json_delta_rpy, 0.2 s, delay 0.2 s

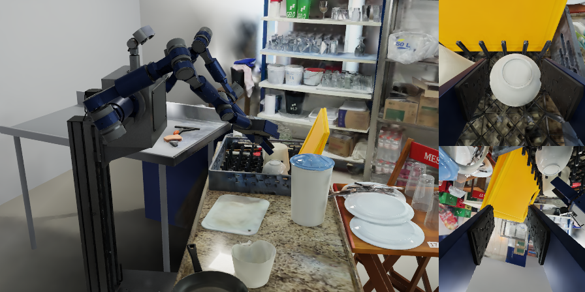R 548 -2 322, 54 70 -46, -82 55 -15, 35. L 544 247 169, 67 -4 -74, -6 -100 0, 55. Camera 521 -1774 918, -10 93 -34, 99 11 0

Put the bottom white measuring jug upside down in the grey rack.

{"right": {"position": {"x": -3.9, "y": -64.9, "z": -24.8}, "rotation": {"roll": -9.0, "pitch": -1.7, "yaw": 6.7}}}
